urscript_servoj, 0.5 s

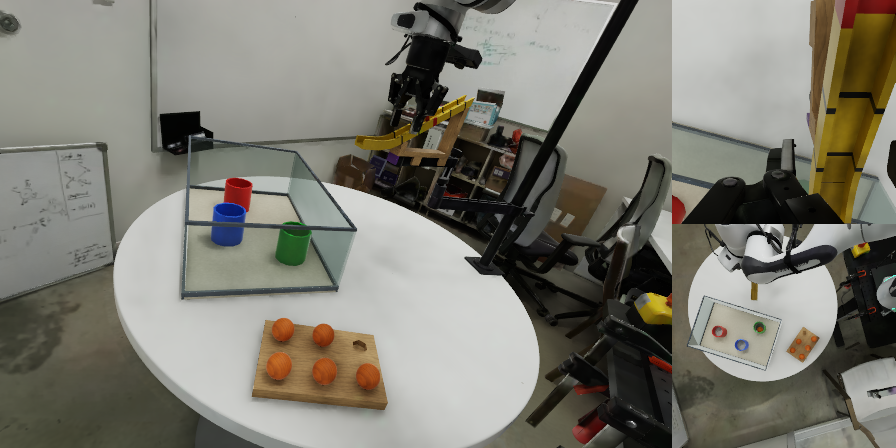R joints -5 30 -18 -95 10 124 -98, 637 -228 306, -1 0 -100, -96 29 1, 55. Camera 342 450 397, 45 -78 -44, -77 -58 25
servoj([-0.0795, 0.5290, -0.3117, -1.6552, 0.1754, 2.1643, -1.7177])
rq_move(96)

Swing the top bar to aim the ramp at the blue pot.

servoj([-0.0748, 0.5139, -0.3127, -1.6659, 0.1734, 2.1660, -1.7137])
rq_move(97)
